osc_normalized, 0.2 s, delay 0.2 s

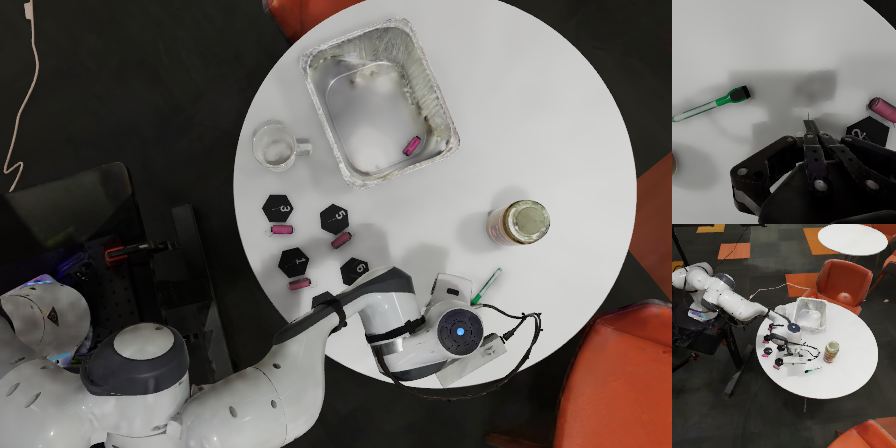R 727 -211 56, 4 -3 -100, -97 -24 -3, 1. Camera 564 -71 1207, 2 9 -100, 96 -28 0

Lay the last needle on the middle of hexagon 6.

[-0.120, 0.143, -0.002, 0.002, 0.003, 0.034, 1.00]
